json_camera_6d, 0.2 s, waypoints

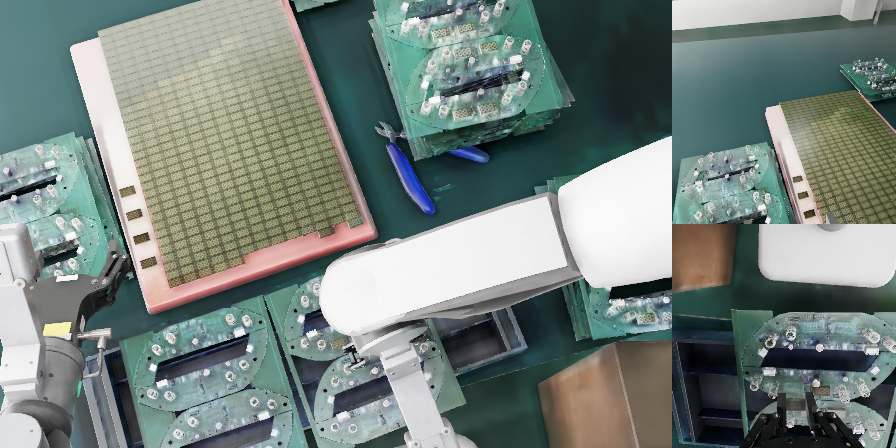R 56 139 914, 9 28 96, -94 35 -2, 17. L -265 35 852, -9 -59 80, 99 -11 3, 70. Camera 992, 0 -31 -95
{"right": {"position": [0.056, 0.139, 0.914], "rotation": [0.336, 0.894, -0.295, -0.938, 0.346, -0.018], "gripper": 0.017}, "left": {"position": [-0.265, 0.035, 0.852], "rotation": [-0.072, -0.798, -0.598, 0.993, -0.114, 0.033], "gripper": 0.070}}

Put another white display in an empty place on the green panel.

{"right": {"position": [0.056, 0.142, 0.924], "rotation": [0.335, 0.894, -0.296, -0.938, 0.345, -0.019], "gripper": 0.014}, "left": {"position": [-0.265, 0.035, 0.852], "rotation": [-0.072, -0.798, -0.598, 0.993, -0.114, 0.033], "gripper": 0.070}}
